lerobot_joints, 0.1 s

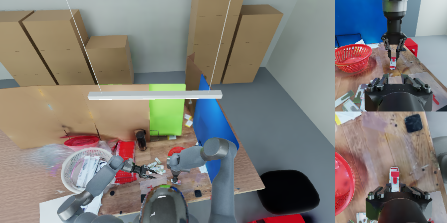R joints 51 84 -116 97 -87 35 12, 399 -47 40, -1 0 -100, -100 9 1, 21. L joints 29 -39 18 -83 -31 -4 69, 410 93 90, -8 -88 -47, -100 9 0, 33. Camera -73 -11 1296, 68 3 -73, 4 -100 0
{"right_j1.pos": 50.6, "right_j2.pos": 83.9, "right_j3.pos": -116.2, "right_j4.pos": 97.5, "right_j5.pos": -86.7, "right_j6.pos": 34.8, "right_j7.pos": 12.3, "right_grip.pos": 20, "left_j1.pos": 28.9, "left_j2.pos": -38.5, "left_j3.pos": 17.8, "left_j4.pos": -82.6, "left_j5.pos": -31.0, "left_j6.pos": -3.5, "left_j7.pos": 69.0, "left_grip.pos": 32}

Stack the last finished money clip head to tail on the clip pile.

{"right_j1.pos": 49.8, "right_j2.pos": 83.5, "right_j3.pos": -116.6, "right_j4.pos": 97.1, "right_j5.pos": -86.6, "right_j6.pos": 34.5, "right_j7.pos": 11.7, "right_grip.pos": 0, "left_j1.pos": 28.9, "left_j2.pos": -38.5, "left_j3.pos": 17.8, "left_j4.pos": -82.6, "left_j5.pos": -31.0, "left_j6.pos": -3.5, "left_j7.pos": 69.0, "left_grip.pos": 33}
